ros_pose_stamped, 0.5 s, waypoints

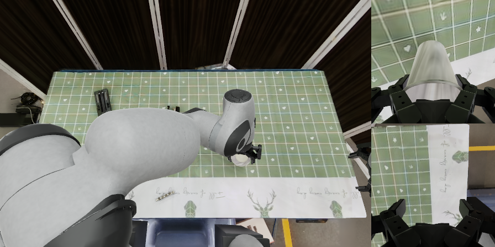R 280 -534 245, 0 0 -100, -100 1 0, 85. L 334 -229 104, -32 -24 -91, -13 -95 30, 69. Camera 177 -26 860, 36 2 -93, 4 -100 0
right_pose: {position: {x: 0.2805, y: -0.5338, z: 0.2446}, orientation: {x: -0.703, y: 0.711, z: -0.001, w: 0.001}}
right_gripper: {position: 0.0850}
left_pose: {position: {x: 0.3337, y: -0.2285, z: 0.1040}, orientation: {x: 0.974, y: -0.088, z: -0.154, w: 0.138}}
left_gripper: {position: 0.0694}

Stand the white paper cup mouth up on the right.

right_pose: {position: {x: 0.2804, y: -0.5337, z: 0.2446}, orientation: {x: -0.703, y: 0.711, z: -0.001, w: 0.001}}
left_pose: {position: {x: 0.3464, y: -0.2855, z: 0.0856}, orientation: {x: 0.962, y: 0.102, z: -0.248, w: 0.059}}
left_gripper: {position: 0.0696}
